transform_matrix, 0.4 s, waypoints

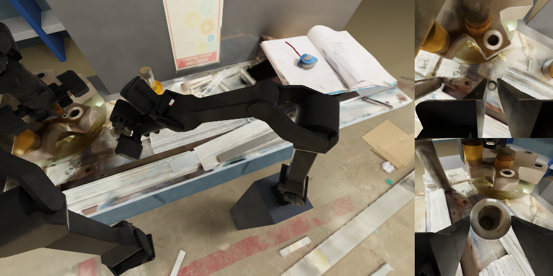R 312 189 150, 37 75 -55, 90 -43 3, 54. L 379 320 216, 31 16 -94, 47 -88 1, 12. Camera -28 43 597, 46 -16 -87, -34 -94 0
right matrix: 0.213 0.904 0.372 0.312 0.510 -0.427 0.746 0.189 0.833 0.031 -0.552 0.150; gripper: 0.054
left matrix: 0.825 0.471 0.312 0.379 0.444 -0.882 0.157 0.320 0.349 0.008 -0.937 0.216; gripper: 0.012

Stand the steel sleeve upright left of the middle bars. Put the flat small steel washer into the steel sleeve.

right matrix: 0.215 0.930 0.298 0.309 0.727 -0.356 0.587 0.185 0.652 0.091 -0.753 0.138; gripper: 0.015
left matrix: 0.827 0.467 0.313 0.379 0.440 -0.884 0.157 0.320 0.350 0.008 -0.937 0.216; gripper: 0.000
